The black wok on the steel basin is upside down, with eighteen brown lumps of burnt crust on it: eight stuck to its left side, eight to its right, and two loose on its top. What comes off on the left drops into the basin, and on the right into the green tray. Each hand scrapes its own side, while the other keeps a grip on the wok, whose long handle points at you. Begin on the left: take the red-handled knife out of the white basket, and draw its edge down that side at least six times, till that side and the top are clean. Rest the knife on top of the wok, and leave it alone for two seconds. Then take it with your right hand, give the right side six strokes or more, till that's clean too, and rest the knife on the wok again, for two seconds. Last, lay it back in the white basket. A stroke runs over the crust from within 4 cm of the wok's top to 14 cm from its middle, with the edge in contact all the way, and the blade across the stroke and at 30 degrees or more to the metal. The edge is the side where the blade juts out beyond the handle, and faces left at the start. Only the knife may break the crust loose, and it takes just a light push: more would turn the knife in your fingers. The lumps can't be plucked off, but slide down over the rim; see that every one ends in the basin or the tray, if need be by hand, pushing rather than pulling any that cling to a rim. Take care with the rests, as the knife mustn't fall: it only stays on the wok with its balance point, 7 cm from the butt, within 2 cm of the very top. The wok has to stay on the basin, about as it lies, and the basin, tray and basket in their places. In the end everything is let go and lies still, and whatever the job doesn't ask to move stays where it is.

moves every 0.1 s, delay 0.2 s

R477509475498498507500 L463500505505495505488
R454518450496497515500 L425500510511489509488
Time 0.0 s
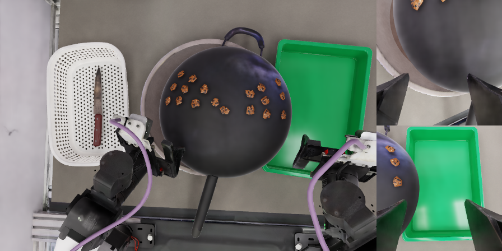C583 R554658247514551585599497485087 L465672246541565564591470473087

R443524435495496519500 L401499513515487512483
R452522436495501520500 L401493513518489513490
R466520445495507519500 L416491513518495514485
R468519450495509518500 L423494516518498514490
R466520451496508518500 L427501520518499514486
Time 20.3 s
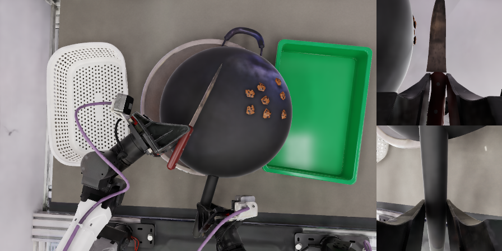C583 R488694203465559573582557493030 L485653251580498560495400504023

L504524518504485512490
L496512518506488505490
L488504513504491500490
L483508511501493497490
L472508512499493493490
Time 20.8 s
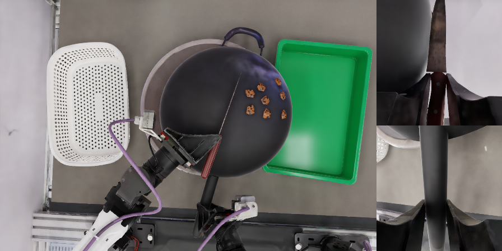C583 R488694203465559573582557493030 L496662250571510570512401501023

L463507515497492490490
L453509518494491487490
L451511516492493485490
L451517514489495484490
L453521512488497483490
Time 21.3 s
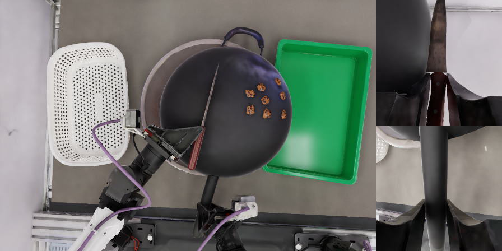C583 R488694203465559573582557493030 L484664255564503577504400501024

L459528508485500483490
L463533505483503484490
L474534499484509488490
L481537494485514491490
L486509495493511494490
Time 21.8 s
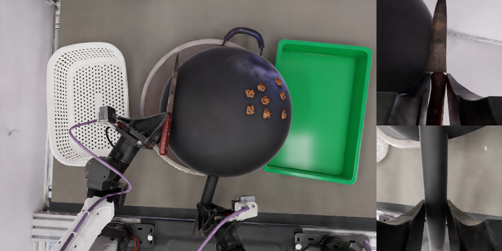C583 R488694203465559573582557493030 L464672262555503584485402513024

L487482498501507495490
L510452495506509499490
L527428495511510503490
L556417489516517510490
L576422482518521516490
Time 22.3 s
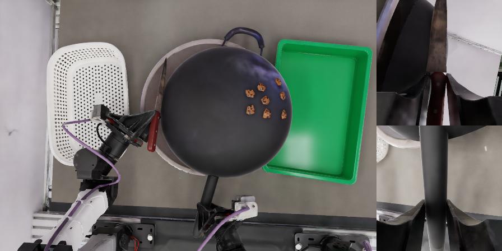C583 R488694203465559573582557493030 L458676263558508581482404523024

L579449478516520519490
L571471477513516520490
L549494483510509517490
L532503489509503513490
L515508498508499508490
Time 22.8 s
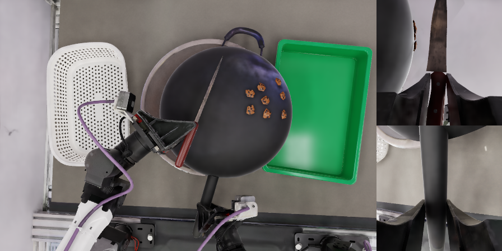C583 R488694203465559573582557493030 L486653255579504561501400504024

L507509503507498504490
L502509505505498502490
L500507503505498500490
L500497502506499499490
L501489502507499498490
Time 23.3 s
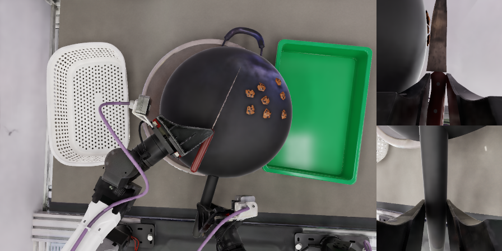C583 R488694203465559573582557493030 L492660252580511559512401502024

L501486502507499497490
L501486502507499497490
L501487501506500497490
L501488501506500498490
L501490501505500498490
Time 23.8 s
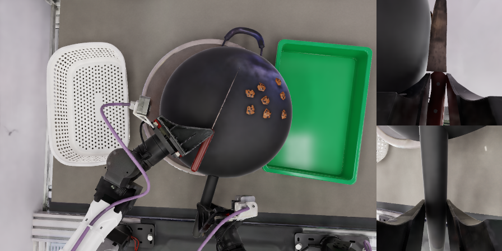C583 R488694203465559573582557493030 L492661253579511560513401501024

L501493500503500499490
L500495500
L500498500
hold
hold
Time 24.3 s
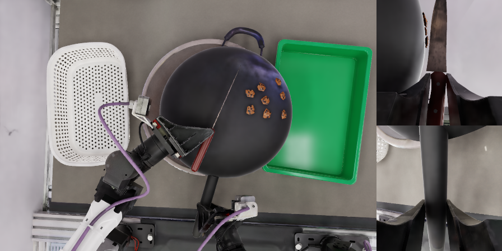C583 R488694203465559573582557493030 L492658253580507560511401497024

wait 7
L499508501496502501490
L498518501492504501490
L493520504490504500490
L488522506490503498490
L477515512490499494490
L469509514492497490490
L462510516491496486490
L457512518490496484490
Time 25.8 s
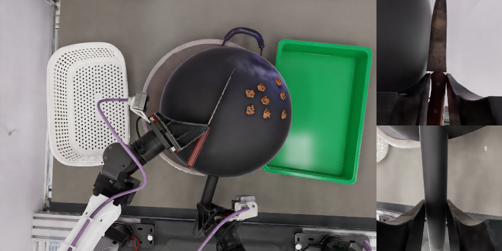C583 R488694203465559573582557493030 L489662256580510560510401503024

L456518518487497484490
L456522516485499484490
L460527513484501485490
L463531511483502485490
L471533505484507489490
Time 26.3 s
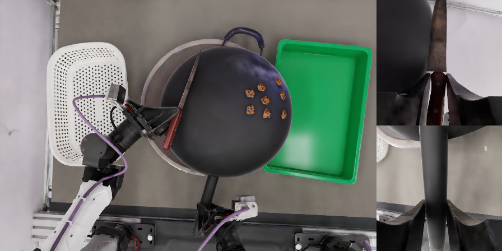C583 R488694203465559573582557493030 L472667266574505567494401514024

L478536499485512492490
L480510501493508495490
L481486506499504497490
L502458499505505499490
L520438495509507501490
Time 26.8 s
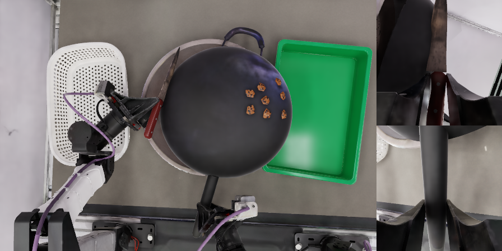C583 R488694203465559573582557493030 L459677271574506567484405526024

L548434479513514507490
L570442467515520512490
L573471462513521516490
L565495464510518517490
L545519473505510516490
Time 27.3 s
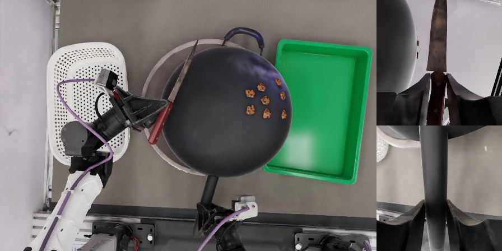C583 R488694203465559573582557493030 L473654266584498554492401509024

L532530480502505514490
L516531489500501510490
L504532495498499507490
L492530502495497503490
L487528506492497500490
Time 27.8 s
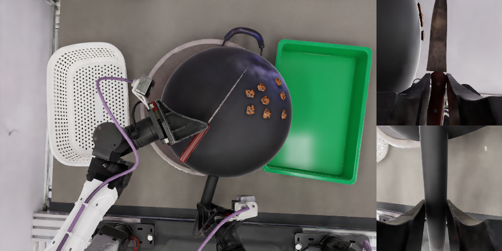C583 R488694203465559573582557493030 L490657256591507541508400499024

L478521514491496496490
L471515520491495492490
L462513525489494489490
L460514525487495487490
L458516525486496486490
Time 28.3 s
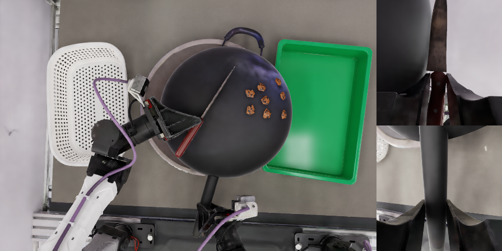C583 R488694203465559573582557493030 L485663260588508546507400504024

L458517525486497486490
L461524522484499488490
L465528519482501489490
L474531512482508492490
L482536506482513494490
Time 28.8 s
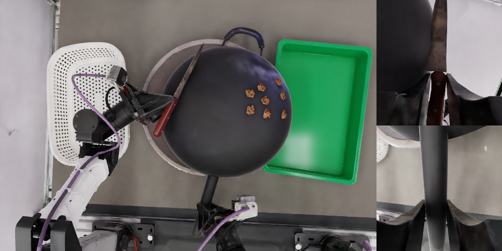C583 R488694203465559573582557493030 L469669273583503555492402518024

L482513507489509496490
L481491509495504497490
L498463488500498499490
L512441471505492501490
L543438446508489508490
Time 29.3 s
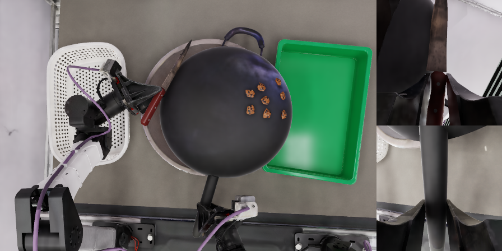C583 R488694203465559573582557493030 L461675278585504552488405527024

L568447430509489515490
L579469440509490519490
L573492459507487521490
L547523488501486519490
L528538506498486517490
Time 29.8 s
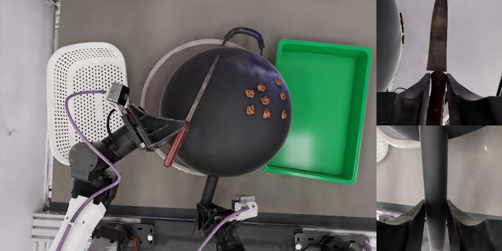C583 R488694203465559573582557493030 L484645253584498554496400503024

L507535515499488511490
L500531515500491507490
L499527510500495504490
L500524504500498502490
L501515502
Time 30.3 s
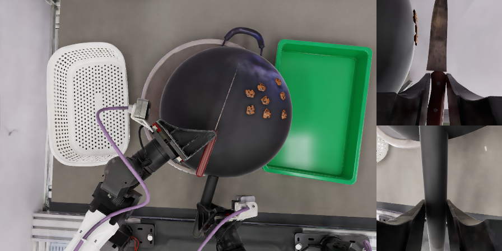C583 R488694203465559573582557493030 L494653251577510563511401502024

L501509501
L501505501
L501506500
L500507500
L500508500
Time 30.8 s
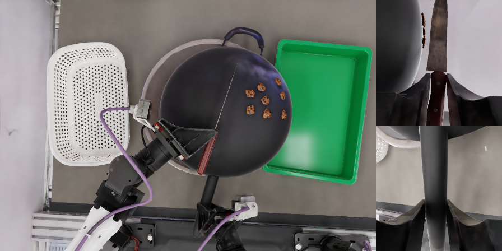C583 R488694203465559573582557493030 L494656252576510564512401502024

L500508500
L501505500
hold
hold
hold
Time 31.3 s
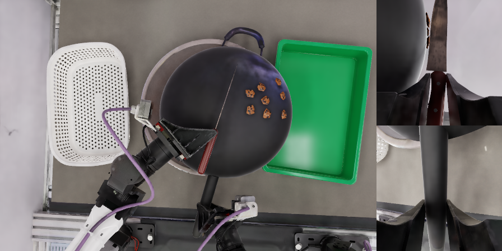C583 R488694203465559573582557493030 L494659252576511564512401502024

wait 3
L499504501499502499490
L498509502498504497490
L492515503496503496490
L487519503494502495490
L474511508493499492490
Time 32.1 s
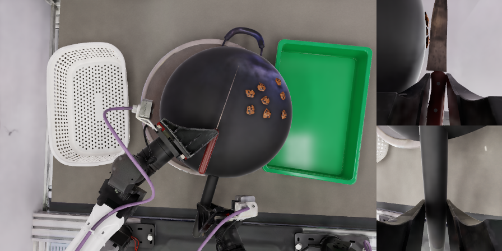C583 R488694203465559573582557493030 L495660252577510563512401502024

L467506512493497489490
L458508515491496486490
L455510516490496484490
L453516515487497483490
L454521514486498483490
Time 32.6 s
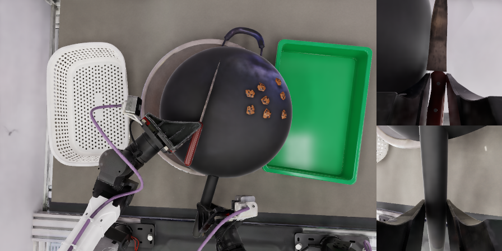C583 R488694203465559573582557493030 L484663257575505566501400506024

L458527510483501484490
L462532507481503485490
L471534502482508489490
L477536498483512492490
L480512500490509495490
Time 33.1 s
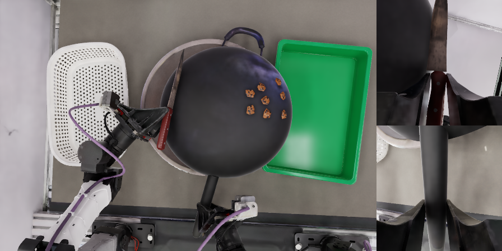C583 R488694203465559573582557493030 L465671265569501572483403518024

L481487503497505497490
L504458499503507500490
L523436497508508502490
L551432486512515508490
L572441477513520514490
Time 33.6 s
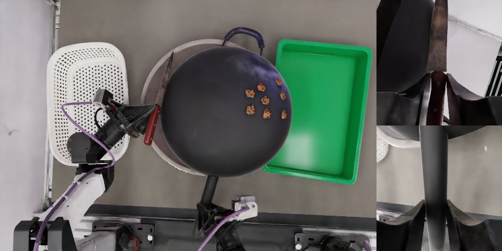C583 R488694203465559573582557493030 L458673267571503570480405525024

L575469473511520518490
L567491473509516519490
L548512479505509517490
L534521484503505515490
L516524493500500511490
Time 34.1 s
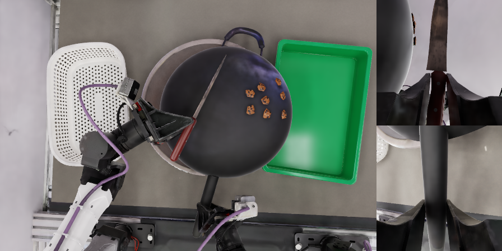C583 R488694203465559573582557493030 L485654257588501548498400505024

L504525500498498507490
L492522506496497503490
L486522508493497500490
L476515514493496496490
L468509519492495492490
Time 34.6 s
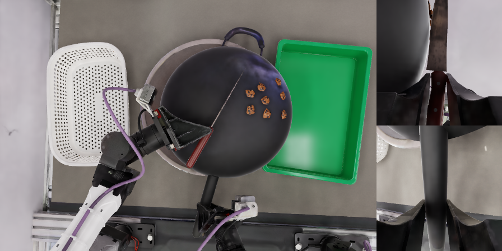C583 R488694203465559573582557493030 L492661254588509546508400503024

L459511523489494489490
L457514523486495487490
L456519522483496486490
L457521520482497486490
L459525518481499487490
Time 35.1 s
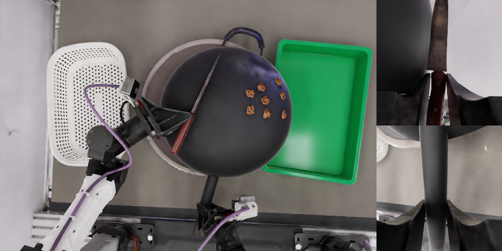C583 R488694203465559573582557493030 L479665263584503554498400508024

L461528517481501487490
L470531510481507490490
L478535504481512494490
L481508506489509496490
L481483509496505497490
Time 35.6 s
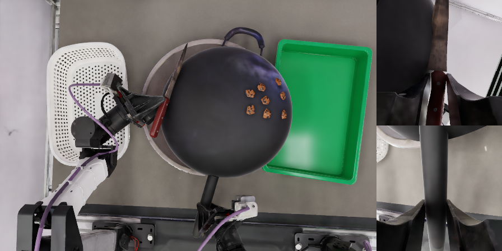C583 R488694203465559573582557493030 L463675272580502560484404524024

L495456501501502499490
L505435495505500500490
L523422482509502504490
L536418475512503507490
L540446483510500520490
